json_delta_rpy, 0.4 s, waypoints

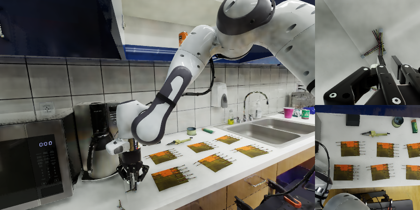R 429 404 36, -1 0 -100, -55 -83 0, 17. Camera -46 487 424, 91 -39 -13, -40 -91 -5

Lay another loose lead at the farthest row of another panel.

{"arm": {"position": {"x": 7.9, "y": 2.5, "z": -18.6}, "rotation": {"roll": -0.1, "pitch": -0.3, "yaw": -0.1}}}
